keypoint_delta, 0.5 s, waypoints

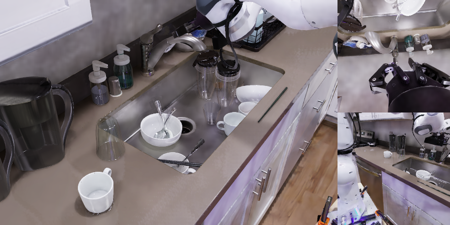R 39 530 1111, -63 61 48, -64 -5 -77, 49. Camera 768, 0 62 78, 100 0 0

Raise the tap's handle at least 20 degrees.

R477514538503490512497497505
